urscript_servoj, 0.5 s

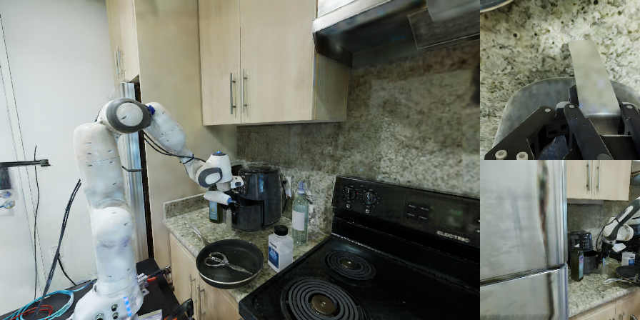R joints 0 -5 5 -145 12 156 -24, 515 50 116, 25 10 -96, -30 95 2, 32. Camera -48 -737 549, 62 77 -15, 78 -62 -1
servoj([-0.0004, -0.0797, 0.0858, -2.5332, 0.2042, 2.7177, -0.4151])
rq_move(163)

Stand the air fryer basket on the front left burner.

servoj([-0.0088, -0.2894, 0.0851, -2.7414, 0.2044, 2.7187, -0.4015])
rq_move(255)
